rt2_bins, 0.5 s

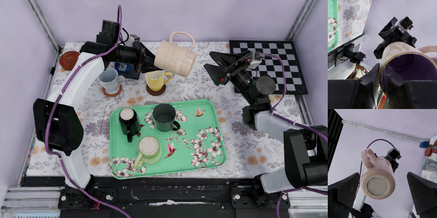R 376 -132 317, 77 58 27, 28 6 -96, 87. L 373 33 300, 16 -90 -41, 37 -33 87, 7. Camera -182 7 948, 51 2 -86, 0 -100 -3

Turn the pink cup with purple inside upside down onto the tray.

0 128 128 128 127 128 129 0 128 128 128 128 128 128 255
